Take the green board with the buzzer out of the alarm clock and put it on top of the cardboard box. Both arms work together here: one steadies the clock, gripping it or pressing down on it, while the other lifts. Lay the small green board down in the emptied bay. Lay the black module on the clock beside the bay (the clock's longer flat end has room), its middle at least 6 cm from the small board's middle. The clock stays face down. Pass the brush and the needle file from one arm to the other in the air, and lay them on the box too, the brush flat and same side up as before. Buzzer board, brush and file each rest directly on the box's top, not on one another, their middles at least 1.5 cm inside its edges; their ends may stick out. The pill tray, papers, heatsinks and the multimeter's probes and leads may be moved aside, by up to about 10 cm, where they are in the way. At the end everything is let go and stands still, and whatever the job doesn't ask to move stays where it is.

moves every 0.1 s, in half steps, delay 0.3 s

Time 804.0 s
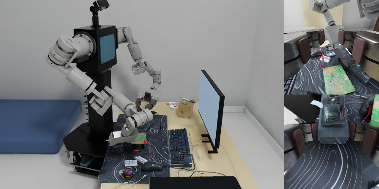C520 R460733639477571567595503530077e449640635 L499676663475508404403504526046e505649846

hold
hold
hold
hold
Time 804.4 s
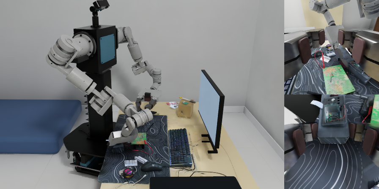C520 R460733639477571567595503530077e449640635 L499676663475508404403504526045e505649846

hold
hold
hold
hold
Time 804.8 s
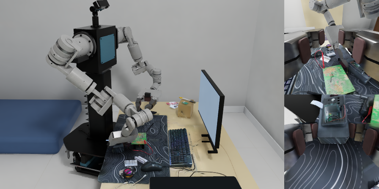C520 R460733639477571567595503530077e449640635 L499676663475508404403504526046e505649846

hold
hold
hold
hold
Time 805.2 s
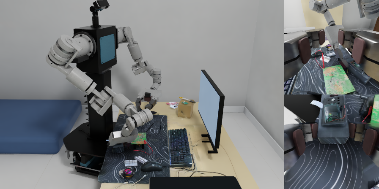C520 R460733639477571567595503530077e449640635 L499676663475508404403504526045e505649846

hold
hold
hold
hold
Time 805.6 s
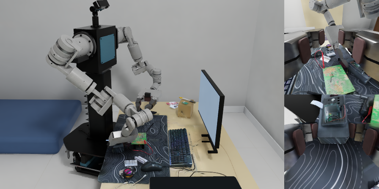C520 R460733639477571567595503530077e449640635 L499676663475508404403504526046e505649846

hold
hold
hold
hold
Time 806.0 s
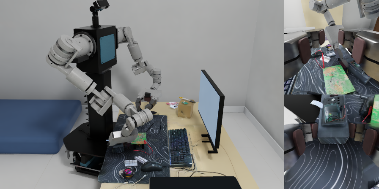C520 R460733639477571567595503530077e449640635 L499676663475508404403504526045e505649846

hold
hold
hold
hold
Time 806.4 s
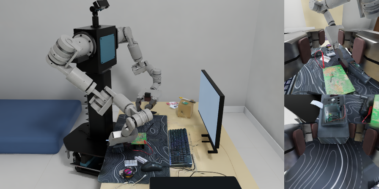C520 R460733639477571567595503530077e449640635 L499676663475508404403504526046e505649846

hold
hold
hold
hold
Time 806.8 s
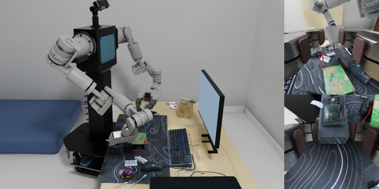C520 R460733639477571567595503530077e449640635 L499676663475508404403504526045e505649846

hold
hold
hold
hold
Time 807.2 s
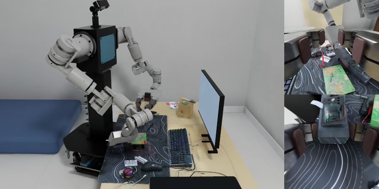C520 R460733639477571567595503530077e449640635 L499676663475508404403504526045e505649846

R500500500500500500506
R500500500500500500506
R500498500500500500506
hold
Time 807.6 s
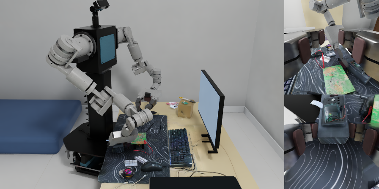C520 R460733639477571567595503530079e449640635 L499676663475508404403504526045e505649846

R501498497
R502496495
R504486486
R507476478
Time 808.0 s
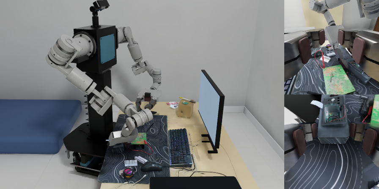C520 R460733639477571567595503530088e449640634 L499676663475508404403504526045e505649846

R513470470500502500500
R517466462500504500500
R529466450497524499500
R541466441494544500500
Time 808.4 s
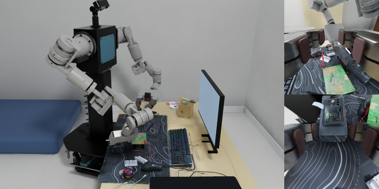C520 R461729635477570567595503530088e451639632 L499676663475508404403504526046e505649846

R552470431492562501500
R563472425491572499500
R572488433491572499500
R576504444492572501500
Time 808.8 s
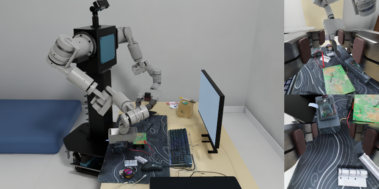C520 R467723625492573568600504507087e453637626 L499676663475508404403504526045e505649846

R575516455494568502506e525470534
R575524461494564502506e525466548
R558516478496546501500
R535508490498528501500
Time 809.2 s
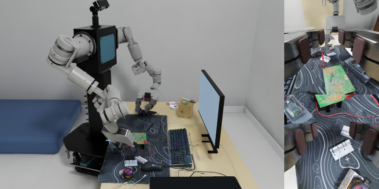C520 R482722611526577558589504455089e455634626 L499676663475508404403504526046e505649846

R518504496498514501500
R504500501
hold
hold
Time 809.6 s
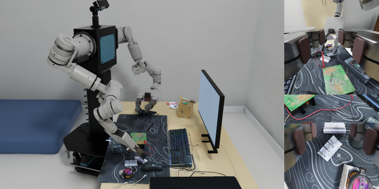C520 R492725606541579546572503431094e458630633 L499676663475508404403504526045e505649846

hold
hold
hold
hold
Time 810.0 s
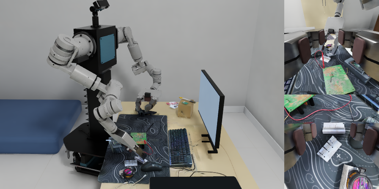C520 R493725606541579545571503430094e458629634 L499676663475508404403504526046e505649846

hold
hold
hold
hold
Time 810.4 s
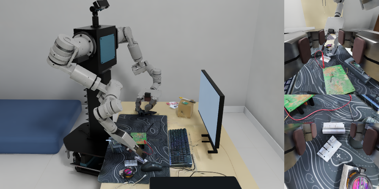C520 R493725605541579545571503430094e458629634 L499676663475508404403504526045e505649846

hold
hold
hold
hold
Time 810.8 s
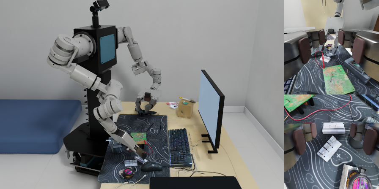C520 R493725605541579545571503430094e458629634 L499676663475508404403504526045e505649846

hold
hold
hold
hold
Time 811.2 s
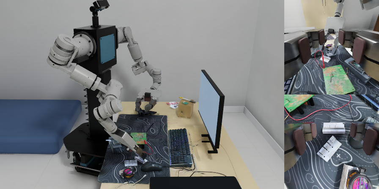C520 R493725605541579545571503430094e458629634 L499676663475508404403504526045e505649846

hold
hold
hold
hold
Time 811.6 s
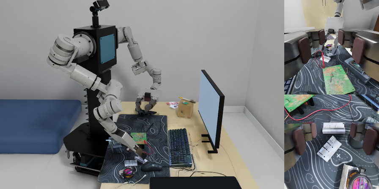C520 R493725605541579545571503430094e458629634 L499676663475508404403504526045e505649846

hold
hold
hold
hold
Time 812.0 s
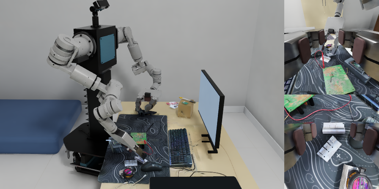C520 R493725605541579545571503430094e458629634 L499676663475508404403504526046e505649846

hold
hold
hold
hold
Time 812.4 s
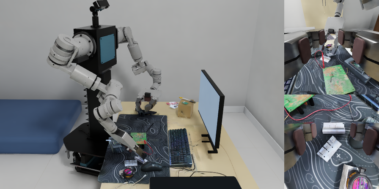C520 R493725605541579545571503430094e458629634 L499676663475508404403504526045e505649846

hold
hold
hold
hold
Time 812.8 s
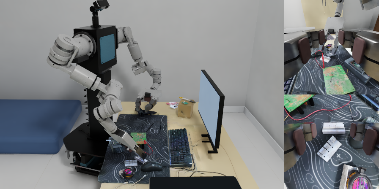C520 R493725605541579545571503430094e458629634 L499676663475508404403504526046e505649846

hold
hold
hold
hold
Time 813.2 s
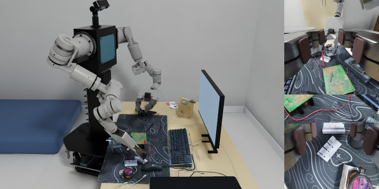C520 R493725605541579545571503430094e458629634 L499676663475508404403504526045e505649846

hold
hold
hold
hold
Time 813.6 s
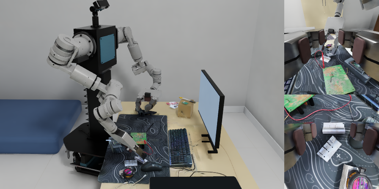C520 R493725605541579545571503430094e458629634 L499676663475508404403504526046e505649846

hold
hold
hold
hold
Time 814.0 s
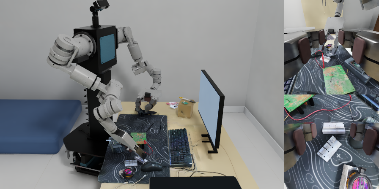C520 R493725605541579545571503430094e458629634 L499676663475508404403504526045e505649846

hold
hold
hold
hold
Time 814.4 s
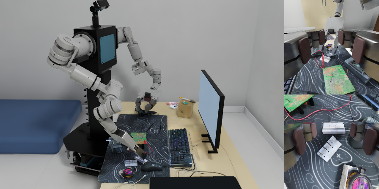C520 R493725605541579545571503430094e458629634 L499676663475508404403504526045e505649846

hold
hold
hold
hold
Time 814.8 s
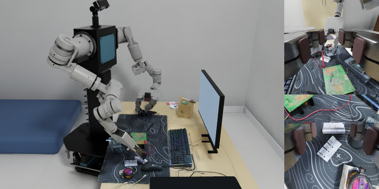C520 R493725605541579545571503430094e458629634 L499676663475508404403504526045e505649846

hold
hold
hold
hold
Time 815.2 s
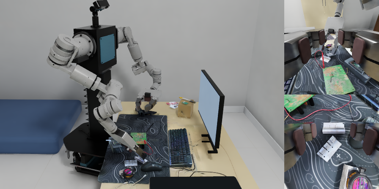C520 R493725605541579545571503430094e458629634 L499676663475508404403504526045e505649846

hold
hold
hold
hold
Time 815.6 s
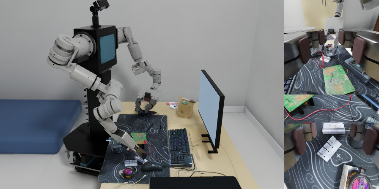C520 R493725605541579545571503430094e458629634 L499676663475508404403504526046e505649846

hold
hold
R506508506
R513516512
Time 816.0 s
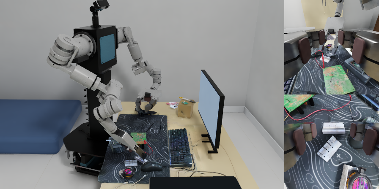C520 R493725605541579545571503430094e458629635 L499676663475508404403504526045e505649846

R517522519
R518524521
R513522519
R509518514
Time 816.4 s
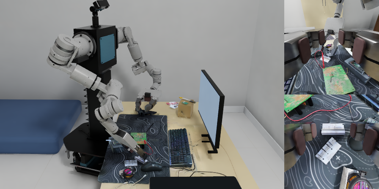C520 R495727607542579545571503430094e458629636 L499676663475508404403504526046e505649846

R508516510e506490500
R507514508e508490499
R510512509
R507514508
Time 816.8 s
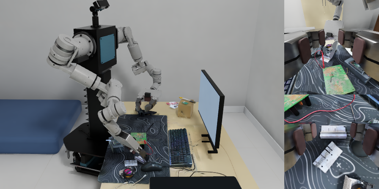C520 R497731610541579545571503430094e458629639 L499676663475508404403504526045e505649846

R504508505
hold
R500500500500498500492
R499500498500500500492
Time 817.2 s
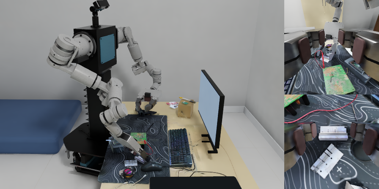C520 R499734611541579545571503430094e458628639 L499676663475508404403504526046e505649846

hold
Re506492494
R502500499500498500494e508492493
R504498499502500499494
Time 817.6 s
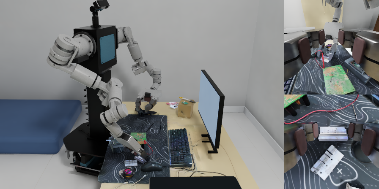C520 R499734612541579545571503430086e458628640 L499676663475508404403504526045e505649846

hold
R499500498
hold
hold
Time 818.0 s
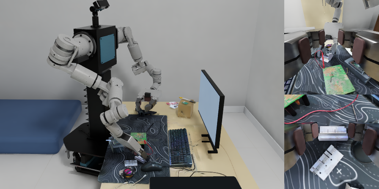C520 R500734612541579546572503430080e459627639 L499676663475508404403504526045e505649846

hold
hold
hold
hold
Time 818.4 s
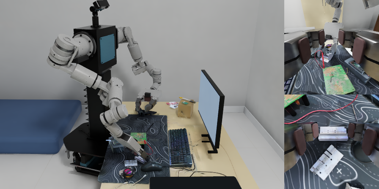C520 R499734612542579546571503430080e459627639 L499676663475508404403504526045e505649846

hold
hold
hold
hold
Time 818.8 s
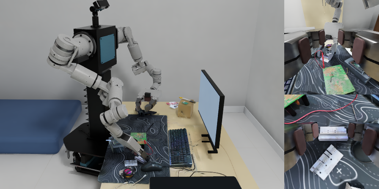C520 R500734612542579546571503430080e459627639 L499676663475508404403504526045e505649846

hold
hold
hold
hold
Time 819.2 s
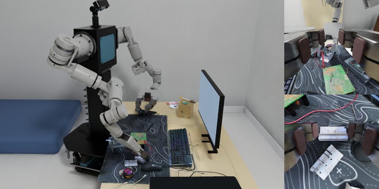C520 R500734612542579546571503430080e459627639 L499676663475508404403504526046e505649846

hold
hold
hold
hold
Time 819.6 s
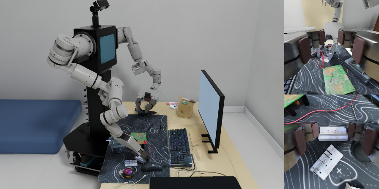C520 R500734612542579546571503430080e459627639 L499676663475508404403504526045e505649846

hold
hold
hold
hold
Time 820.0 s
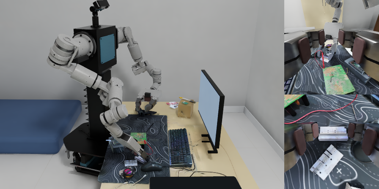C520 R500734612542579546571503430080e459627639 L499676663475508404403504526046e505649846

hold
hold
hold
hold
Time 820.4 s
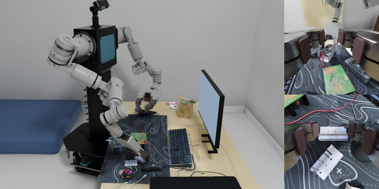C520 R500734612542579546571503430080e459627639 L499676663475508404403504526045e505649846

hold
hold
hold
hold
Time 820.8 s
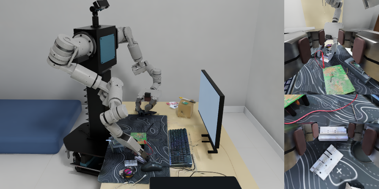C520 R500734612542579546571503430080e459627639 L499676663475508404403504526046e505649846

hold
hold
hold
hold
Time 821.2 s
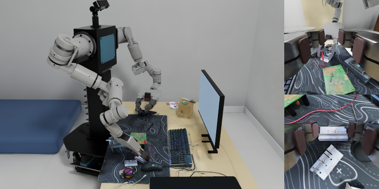C520 R500734612542579546571503430080e459627639 L499676663475508404403504526045e505649846

hold
hold
hold
hold
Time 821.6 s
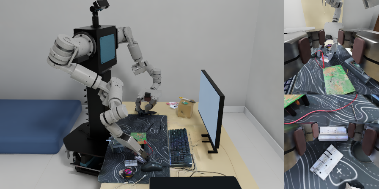C520 R500734612542579546571503430080e459627639 L499676663475508404403504526045e505649846

hold
hold
hold
hold
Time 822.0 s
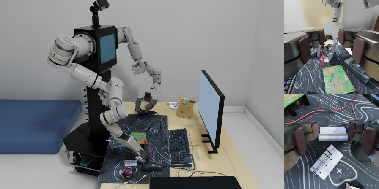C520 R500734612542579546571503430080e459627639 L499676663475508404403504526045e505649846

hold
hold
hold
hold
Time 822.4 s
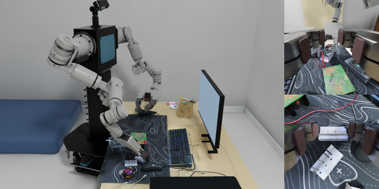C520 R500734612542579546571503430080e459627639 L499676663475508404403504526045e505649846

hold
hold
hold
hold
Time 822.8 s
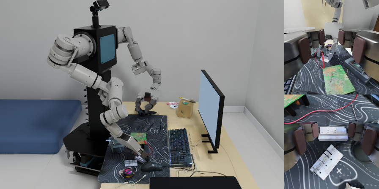C520 R500734612542579546571503430080e459627639 L499676663475508404403504526046e505649846

hold
hold
hold
hold
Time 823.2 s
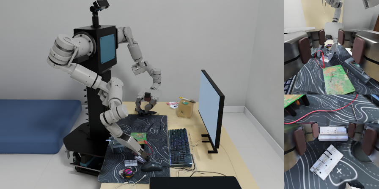C520 R500734612542579546571503430080e459627639 L499676663475508404403504526045e505649846

hold
hold
hold
hold
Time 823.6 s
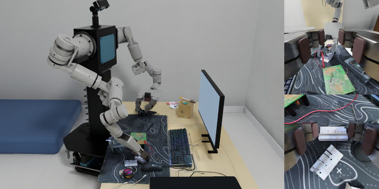C520 R500734612542579546571503430080e459627639 L499676663475508404403504526046e505649846

hold
hold
hold
hold
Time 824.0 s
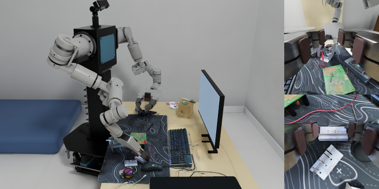C520 R500734612542579546571503430080e459627639 L499676663475508404403504526045e505649846

hold
hold
hold
hold
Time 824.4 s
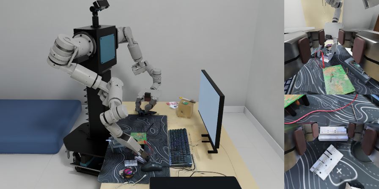C520 R500734612542579546571503430080e459627639 L499676663475508404403504526046e505649846

hold
hold
hold
hold
